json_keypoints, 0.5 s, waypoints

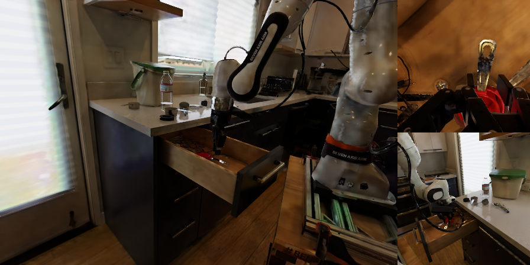R 416 70 -83, -1 2 -100, -59 81 2, 31. Camera 155 746 231, 44 -84 -32, -87 -48 7
{"arm": {"points": [417.2, 68.0, 36.7, 430.6, 49.6, -83.8, 400.5, 90.9, -82.7]}}

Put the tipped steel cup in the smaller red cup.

{"arm": {"points": [453.8, 48.2, 148.2, 473.5, 15.3, 30.4, 461.4, 76.0, 27.7]}}
